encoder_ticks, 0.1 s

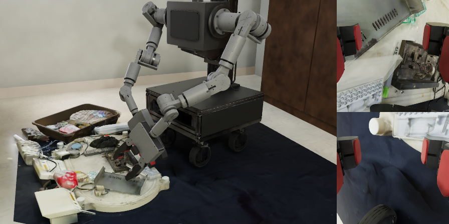R joints 134 -115 40 -8 -85 41 -28, 430 109 76, -3 67 -74, 8 -74 -67, 106. L joints -116 -96 119 -41 -48 43 -11, 626 79 94, 24 -60 -76, 3 -78 62, 106. Torso joints 125. Base. Camera 1363 1432 953, -57 -75 -34, -80 61 0
3569,736,2506,1959,1079,2515,1732,106,725,958,3407,1581,1498,2532,1922,106,125,0,0,2048

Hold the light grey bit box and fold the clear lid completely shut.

3571,735,2518,1949,1077,2513,1719,106,738,963,3411,1554,1507,2536,1906,106,125,0,0,2048
